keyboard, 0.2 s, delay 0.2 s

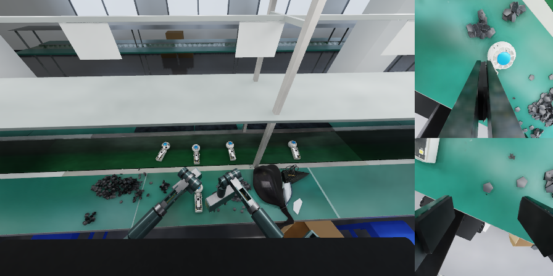R 64 831 270, 0 100 -1, 86 0 50, 64. L -101 777 357, -1 97 24, 76 -15 64, 0. Base. Camera 924, 0 72 69, 100 0 0

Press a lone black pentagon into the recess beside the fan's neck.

R> f4 s1 x1 L> f4
